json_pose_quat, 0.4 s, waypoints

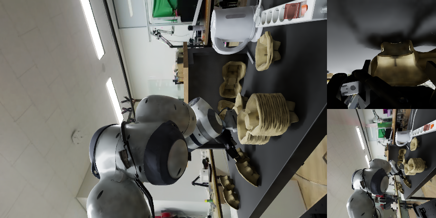R 507 191 56, -13 78 -62, -98 -17 -1, 84. Camera -30 -588 298, 73 68 11, 7 9 -99
{"arm": {"position": [0.507, 0.191, 0.056], "rotation": [0.285, -0.689, 0.577, 0.334], "gripper": 0.084}}

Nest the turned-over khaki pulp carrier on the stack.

{"arm": {"position": [0.510, 0.141, 0.115], "rotation": [0.239, -0.711, 0.593, 0.292]}}
